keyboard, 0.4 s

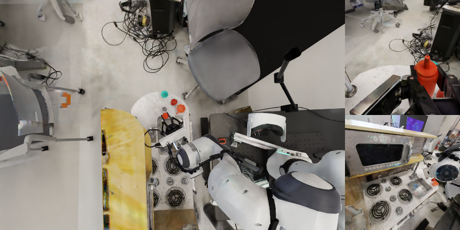R -41 881 47, -43 40 81, 88 -2 48, 31. Camera 1078, 0 100 6, 100 0 0

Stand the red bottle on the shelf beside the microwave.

> a9 r75 s73 q19 x31
